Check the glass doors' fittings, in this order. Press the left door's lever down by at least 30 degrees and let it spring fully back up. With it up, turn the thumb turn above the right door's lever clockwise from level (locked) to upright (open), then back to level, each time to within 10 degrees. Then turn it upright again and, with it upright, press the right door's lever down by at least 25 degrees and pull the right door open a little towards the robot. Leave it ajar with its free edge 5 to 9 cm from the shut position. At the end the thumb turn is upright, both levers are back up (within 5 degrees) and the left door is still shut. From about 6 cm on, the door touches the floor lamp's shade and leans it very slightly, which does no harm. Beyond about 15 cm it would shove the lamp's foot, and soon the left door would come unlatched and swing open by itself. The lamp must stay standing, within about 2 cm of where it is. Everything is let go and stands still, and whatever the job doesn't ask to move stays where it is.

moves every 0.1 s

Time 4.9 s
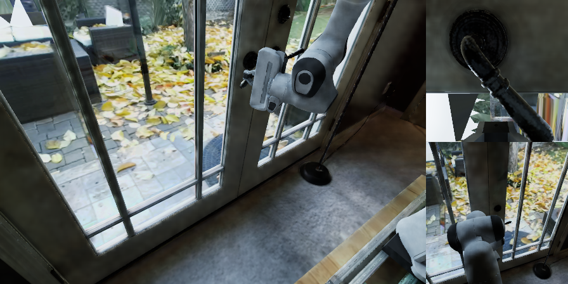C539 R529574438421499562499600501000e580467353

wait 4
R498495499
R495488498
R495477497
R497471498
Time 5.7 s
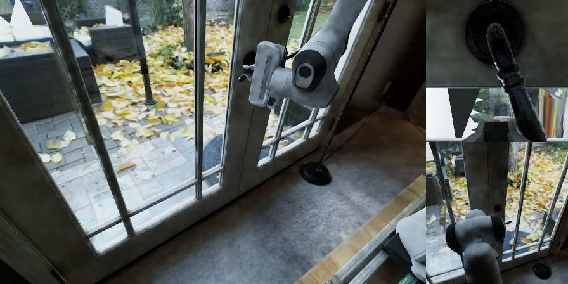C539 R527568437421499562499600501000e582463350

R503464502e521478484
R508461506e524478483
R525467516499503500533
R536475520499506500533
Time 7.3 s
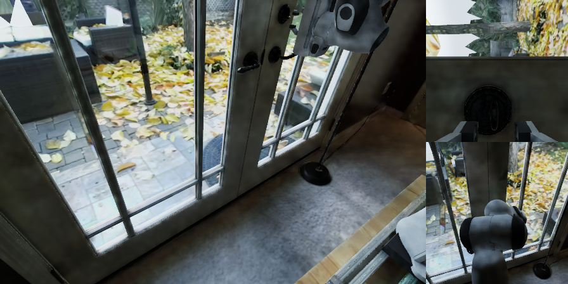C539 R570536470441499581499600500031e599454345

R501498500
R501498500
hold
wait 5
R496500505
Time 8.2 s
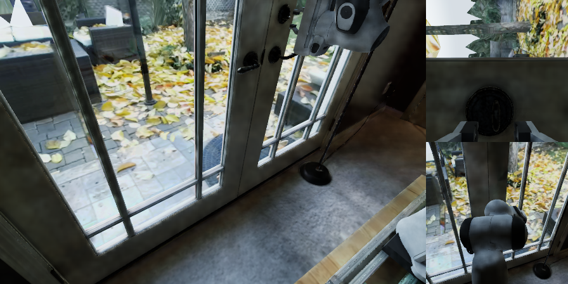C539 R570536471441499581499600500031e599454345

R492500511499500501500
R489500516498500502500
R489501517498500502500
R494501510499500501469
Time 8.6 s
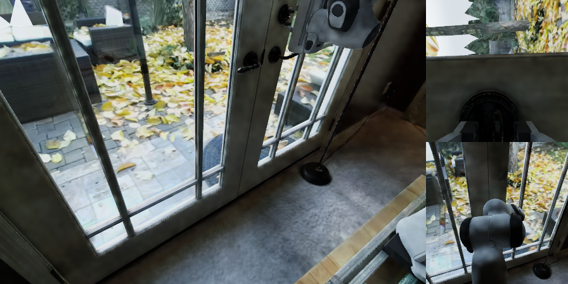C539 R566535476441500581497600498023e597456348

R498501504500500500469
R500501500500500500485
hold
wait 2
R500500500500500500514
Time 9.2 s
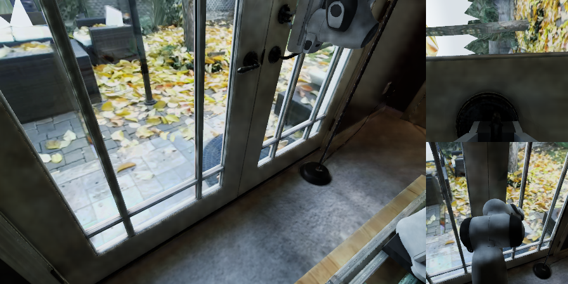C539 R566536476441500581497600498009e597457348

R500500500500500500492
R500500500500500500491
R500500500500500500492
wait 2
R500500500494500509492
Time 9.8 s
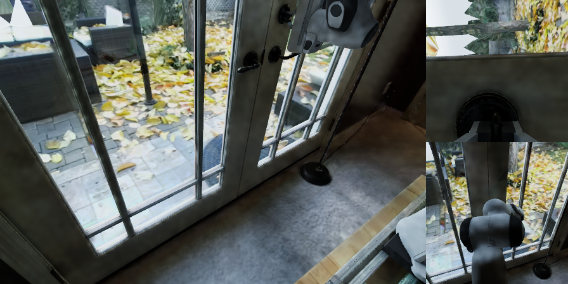C539 R566536476441500581494600496009e597457348

R500500500488500517492
R500500500480500528492
R500500500472500538492
R500500500470500541492
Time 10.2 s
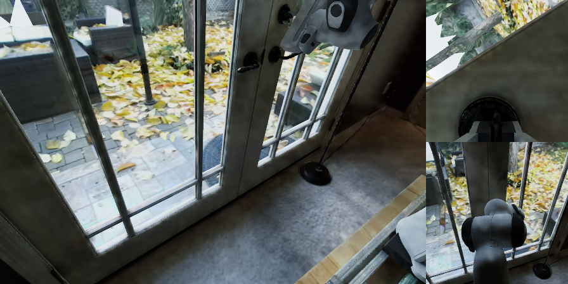C539 R566536476441499581449578464009e599456349

R500500500470499540492
R500500500471499540492
R500499500471499540492
R500499501478499530492
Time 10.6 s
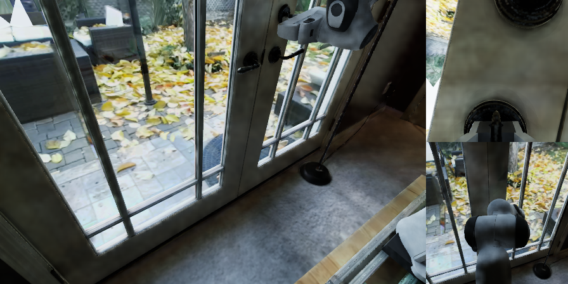C539 R566536476441499581421522443009e601456349

R500499501484499521492
R500499501492500510492
hold
R500499501506500491492
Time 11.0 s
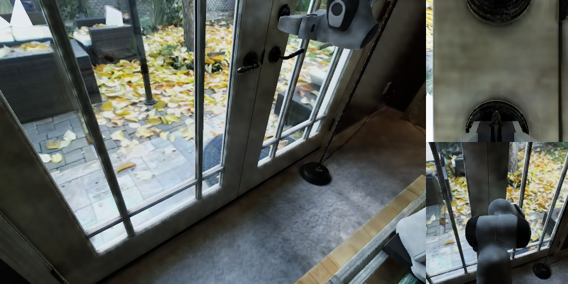C539 R566536476441499581419503441009e602456349

R500499501512500483492
R500499501521501471492
R500499501528501462492
R500499501530501460492
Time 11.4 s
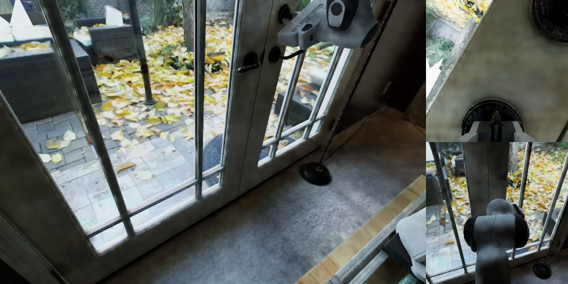C539 R566536476441500581435558452009e600456349

R500499500530500460492
R500499500530500460492
R500500500530501460492
R500500500523501470492e500500500
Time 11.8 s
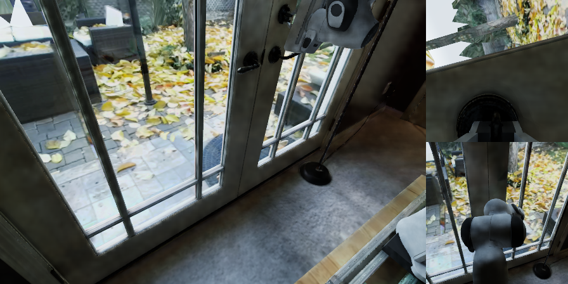C539 R566536476441500581484598488009e598456348

R500500500516501479492e502500501
R500500500508500489492
hold
R500500500493500509492
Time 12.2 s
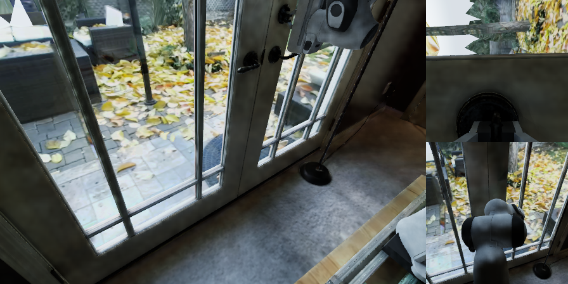C539 R566536476441499581494600497009e599456349

R500500500487500517492
R500500500479499529492
R500500500472499538492
R500500500470499540492
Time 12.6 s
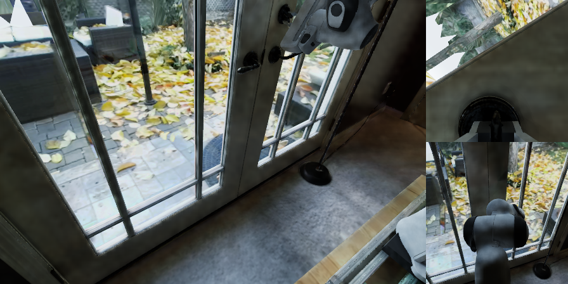C539 R566536476441499581450579464009e600456349

R500500500470499540492
R500500500470499540492
R500500500471499540492
R500499501478499531492
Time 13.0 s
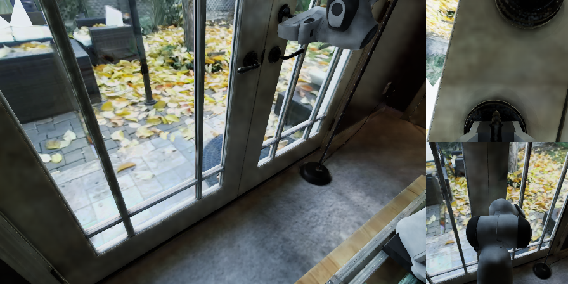C539 R566536476441499581420517442009e603456349

R500499501484500521492
R500499501492500510492
hold
hold
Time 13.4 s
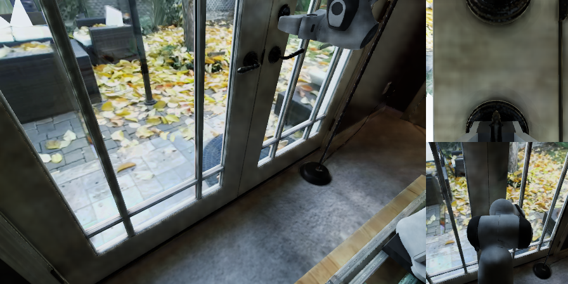C539 R566536476441499581419499441009e603456349

hold
R501499501500500500536
R501499500500500500536
R504500495500500500530
R507502488500500500508
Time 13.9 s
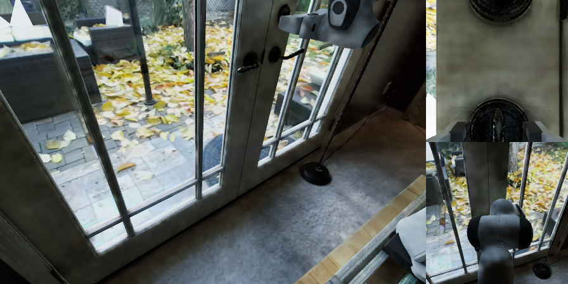C539 R567536475441499581419500441046e604456349

R514504482503500496500
R518507479506500492500
R518515485513500483500
R516520492519500475500
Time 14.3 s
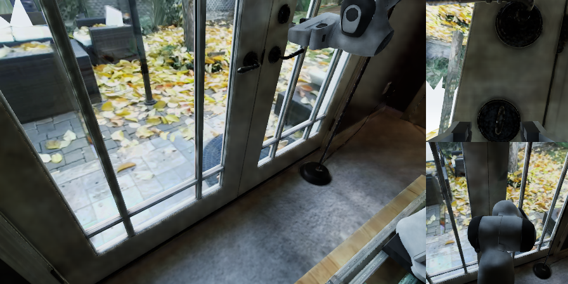C539 R574540469441500581422525443042e606454347

R517527497523500469500
R518530497526500465500
R519530497527500464500
R519529497527500464500
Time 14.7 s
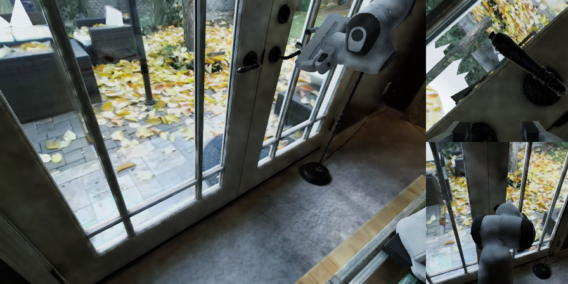C539 R582552468441500581452580465042e605459353

R518528496527500464500
R518529496527500464500
R516528499524500468500
R512526502522500471500
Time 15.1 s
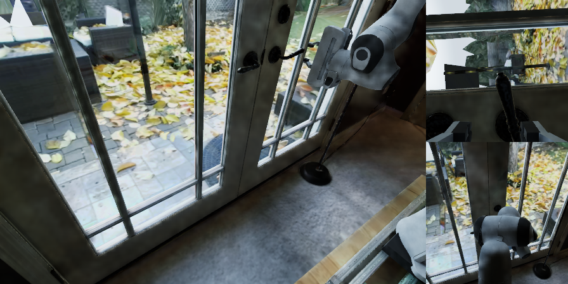C539 R590563467441500581501600501042e603464359

R503516508513500483500
R497508511504501495500
R496501508e501503503
R499502502e503501502
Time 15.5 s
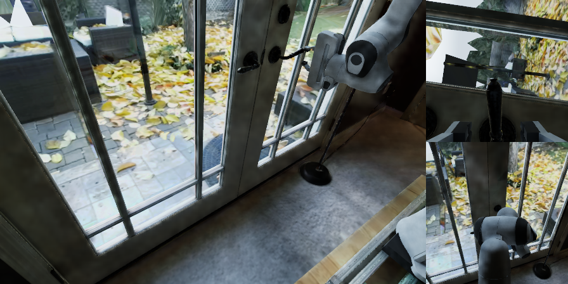C539 R589567470441500581511599508042e602468363

R502502499
hold
hold
hold
R496500504
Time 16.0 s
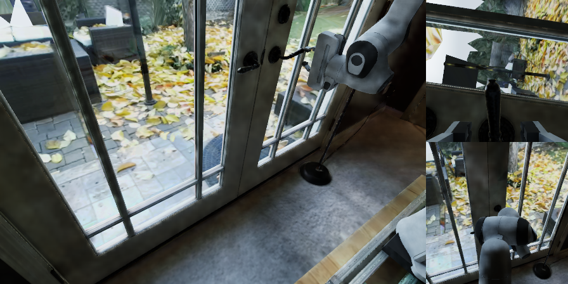C539 R589567470441499581511599509042e603469363

R493501509
R490502515499500502500
R489503518498500503500
R490502516
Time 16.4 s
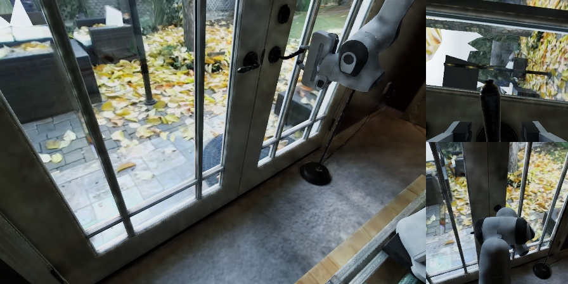C539 R585567475440499580509599508042e601471365

R492502514499501501500
R496501507499501501460
R499502503499500500460
R501501500499500500474
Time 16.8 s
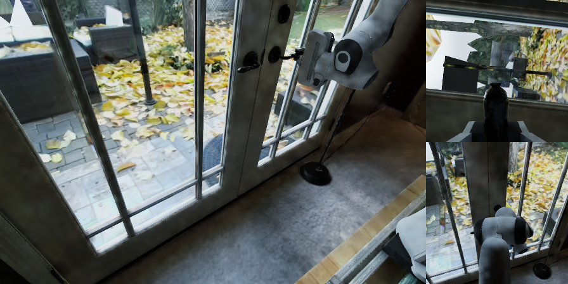C539 R584567478441499581508599507017e600472366

R501502500499500500483
R501502500499500500483
R501502500499500500483
R501504500497500504490
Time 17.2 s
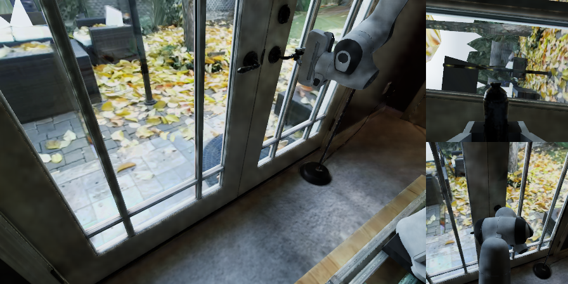C539 R584567478441499581507600506017e601472366

R501507500494500507490
R501511500490500513490
R500514500487500518490e513507507
R499515499486500520490e514508508
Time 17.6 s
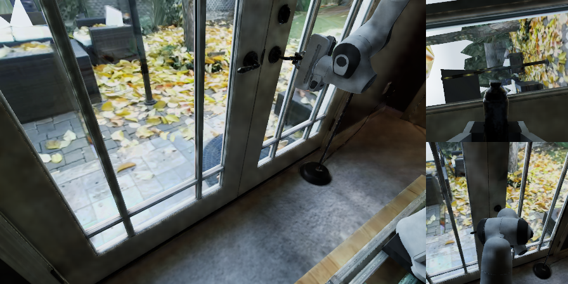C539 R584572478441500581485598489017e602474368

R498515498487500519490
R498511498490500514490
R498508499493500510490
R502505496497499505490
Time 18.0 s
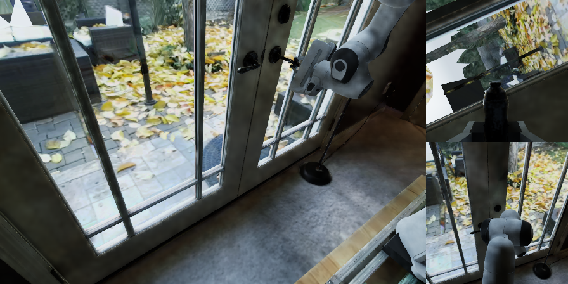C539 R583575477441500581466591476017e605476370

R506502492
R511502487500498500490
R515502483500498500490
R516502482500497500490
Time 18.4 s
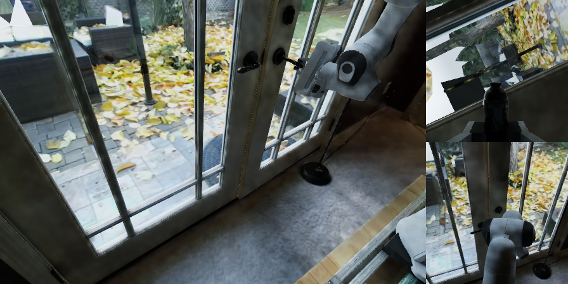C539 R586576473438499579467591475017e607475369

R515502483
R513501486502498498490
R513499487503498496490
R511494492509498489490
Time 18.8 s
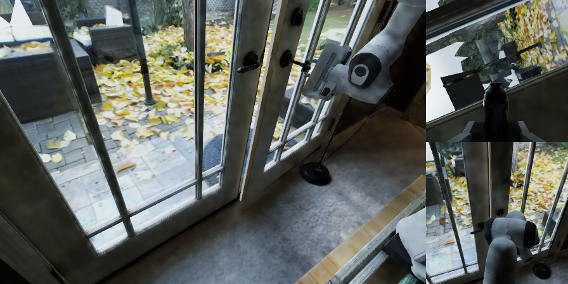C539 R592575467435499576472594478017e609473367

R510489495514499482490
R505487498516500480490
R502487500517501480490
R500490500513501485490
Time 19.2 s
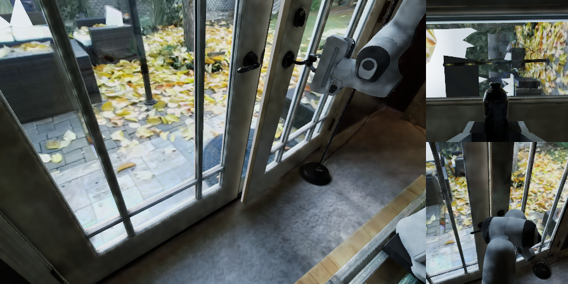C539 R594569467435499576500600501017e608469364

R500493500509501489490
R501497499505501494490
hold
R501502499
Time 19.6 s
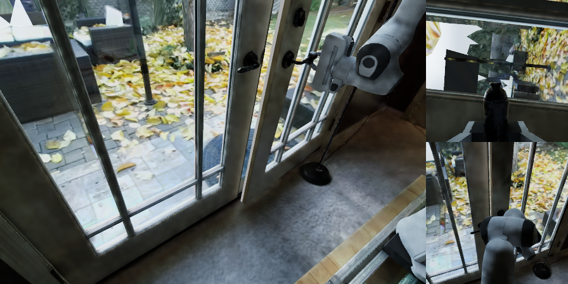C539 R593567467435499576507599507017e608468363

R501501499
R501501499
R501501499
R501501499
R501501499
R501501499500500500532
R501501499500500500532
R501501499500500500529
R500499501501500500507
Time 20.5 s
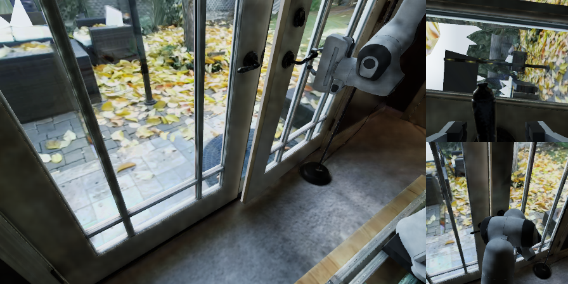C539 R594568466435500576508599507050e608468363

R502498497
R506499493
R514498483501500499500
R519497476
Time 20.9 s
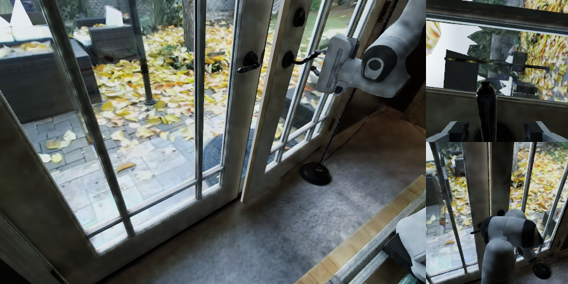C539 R598568462435500576509599508047e609467362

R522497473502500499500
R521497473
R514498481501499499500
R508497488
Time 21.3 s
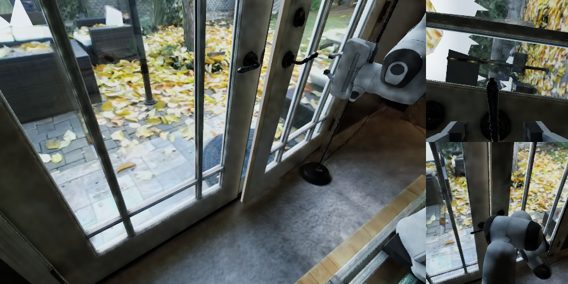C539 R605567453436499576510599509047e612464360

R502498496
R500499498
hold
hold
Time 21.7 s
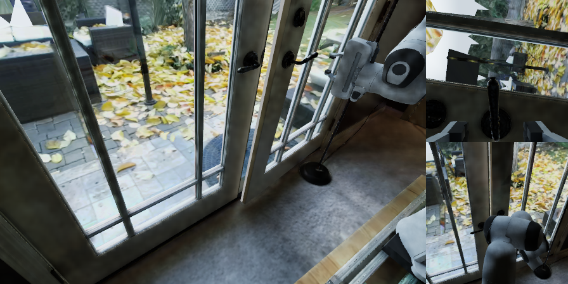C539 R606567452435499576510599510047e613463359

hold
hold
hold
hold
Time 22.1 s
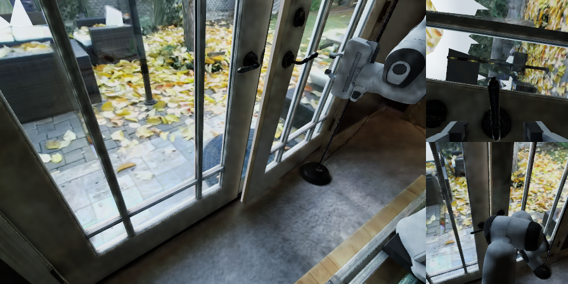C539 R606567452435499576510599510047e613463359

hold
hold
hold
hold
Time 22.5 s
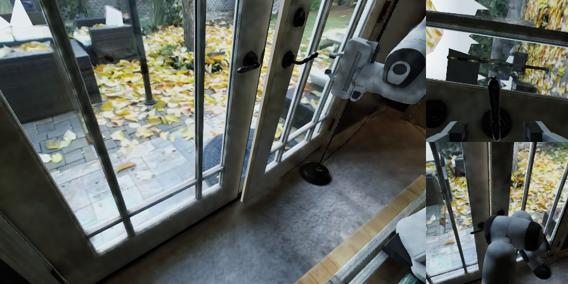C539 R606567452435499576510599510047e613463359

hold
hold
hold
hold
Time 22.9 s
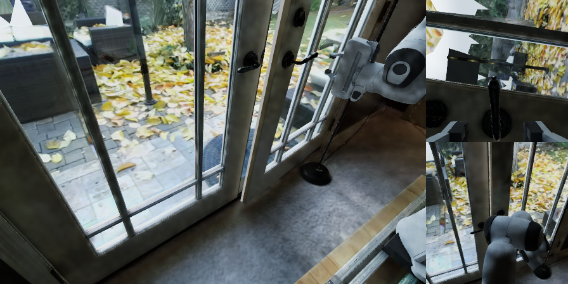C539 R606567452435499576510599510047e613463359

done
